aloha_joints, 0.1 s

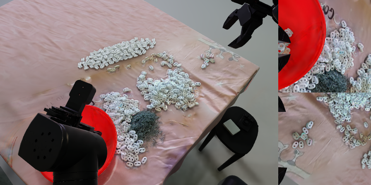R joints -17 -56 6 -117 15 75 84, 449 -394 116, 31 27 -91, 67 -74 1, 94. L joints -66 45 -61 -92 7 59 -71, 543 204 88, 10 -35 -93, -95 -32 2, 21. Camera 265 279 722, 37 -38 -85, -73 -69 -1
[-1.146, 0.781, -1.070, -1.614, 0.116, 1.022, -1.238, 0.22, -0.303, -0.975, 0.108, -2.034, 0.258, 1.314, 1.472, 1.00]

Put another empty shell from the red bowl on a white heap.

[-1.191, 0.711, -1.065, -1.647, 0.113, 1.198, -1.224, 0.16, -0.303, -0.975, 0.108, -2.034, 0.258, 1.314, 1.472, 1.00]
